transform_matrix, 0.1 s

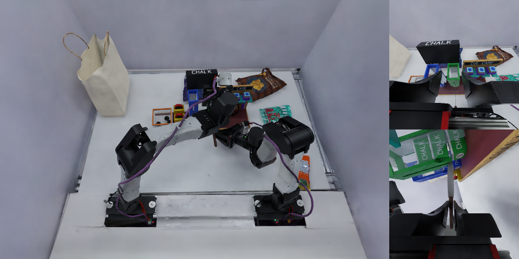R 300 -60 87, 61 77 -19, -27 -2 -96, 12. L 398 -40 258, 99 5 -16, 5 -100 -5, 52. Camera -171 40 954, 49 0 -87, -1 -100 0
right matrix: 0.745 -0.268 0.611 0.300 -0.639 -0.023 0.769 -0.060 -0.192 -0.963 -0.188 0.087; gripper: 0.012
left matrix: 0.161 0.046 0.986 0.398 -0.044 -0.998 0.054 -0.040 0.986 -0.052 -0.159 0.258; gripper: 0.052

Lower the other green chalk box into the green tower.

right matrix: 0.738 -0.280 0.615 0.286 -0.643 -0.012 0.766 -0.060 -0.207 -0.960 -0.189 0.092; gripper: 0.000
left matrix: 0.159 0.047 0.986 0.397 -0.037 -0.998 0.054 -0.041 0.987 -0.046 -0.157 0.258; gripper: 0.053
